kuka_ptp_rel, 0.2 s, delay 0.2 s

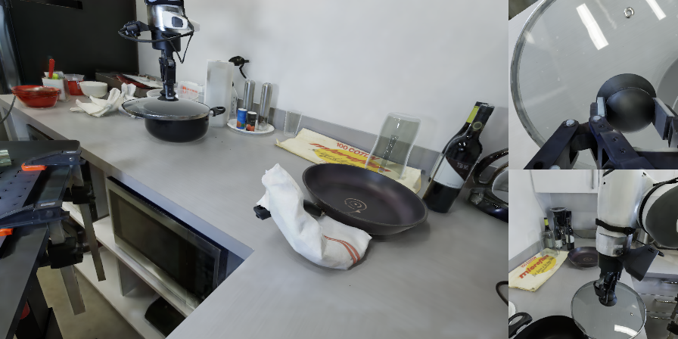R joints 24 10 9 -138 -7 148 40, 422 274 201, 2 -2 -100, 0 100 -2, 47. Camera 309 -514 352, 44 79 -43, 90 -42 13

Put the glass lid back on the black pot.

PTP_REL {A1 1.78, A2 3.49, A3 0.09, A4 5.37, A5 -0.62, A6 -2.11, A7 2.08}
GRIP(7.1)
